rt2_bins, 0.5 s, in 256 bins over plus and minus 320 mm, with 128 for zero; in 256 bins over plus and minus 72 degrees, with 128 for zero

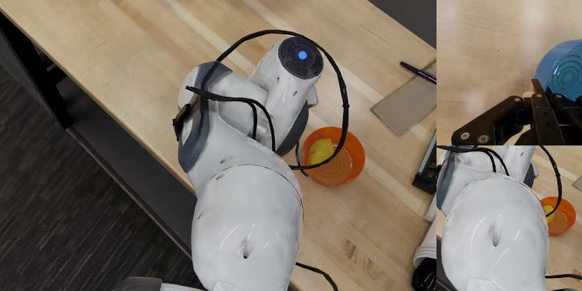R 591 293 32, -3 26 -96, -12 96 26, 4. Camera 204 39 1002, 31 25 -92, 62 -78 0

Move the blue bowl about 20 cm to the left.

0 128 128 143 128 128 128 255
